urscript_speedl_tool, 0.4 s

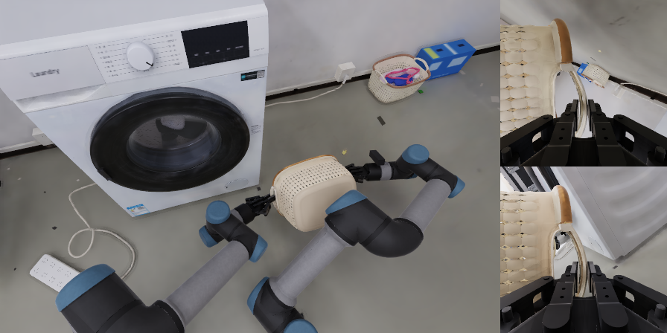R 370 982 549, -100 8 -2, 2 53 85, 12. L 78 981 439, 79 17 59, -58 53 62, 12. Camera 1196, 0 86 51, 100 0 0

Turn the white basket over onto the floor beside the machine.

speedl(in_tool([0.003, 0.016, -0.048, -0.16, -0.15, 0.43]), a=5) # right
rq_move(226) # right
speedl(in_tool([0.001, -0.012, 0.050, -0.08, 0.17, -0.43]), a=5) # left
rq_move(222) # left
